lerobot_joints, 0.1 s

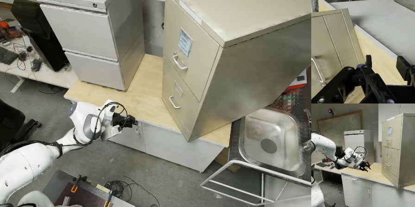R joints -16 -16 7 -140 -52 145 2, 538 -151 205, 40 -54 -74, -29 69 -66, 45. Camera 168 -448 1099, 51 22 -83, 39 -92 -1
{"j1.pos": -16.3, "j2.pos": -15.9, "j3.pos": 7.5, "j4.pos": -139.5, "j5.pos": -51.6, "j6.pos": 144.8, "j7.pos": 2.1, "grip.pos": 50}

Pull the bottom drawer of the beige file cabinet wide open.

{"j1.pos": -19.6, "j2.pos": -10.3, "j3.pos": 8.7, "j4.pos": -134.0, "j5.pos": -65.8, "j6.pos": 148.2, "j7.pos": 8.7, "grip.pos": 50}
